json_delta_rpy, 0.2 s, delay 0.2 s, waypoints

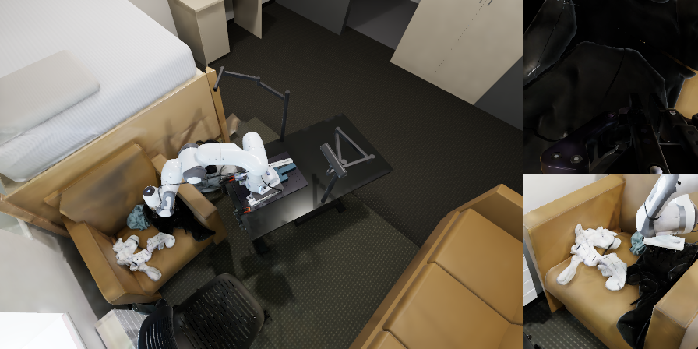R 658 -188 73, 14 -5 -99, 68 73 6, 14. Camera 300 683 1691, -22 -45 -86, -90 44 0

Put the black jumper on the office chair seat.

{"arm": {"position": {"x": -8.6, "y": 3.5, "z": 20.3}, "rotation": {"roll": 0.2, "pitch": 0.1, "yaw": 0.2}, "grip": 0.01}}
